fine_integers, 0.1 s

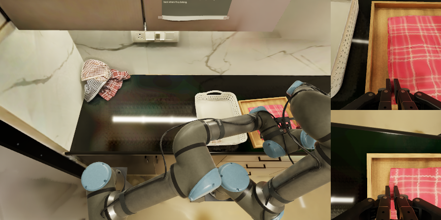R 294 -772 56, -14 5 -99, -11 99 7, 9. L 258 -554 63, 47 3 -88, 11 -99 2, 9. Camera -136 2 996, 50 0 -86, 0 -100 1
29369,-77213,5589,1762,-30008,-939,886,25822,-55403,6330,-30379,-1752,-7641,882

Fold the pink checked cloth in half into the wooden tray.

29225,-77209,4990,1757,-30018,-944,0,25725,-55254,5340,-30204,-1669,-7568,0
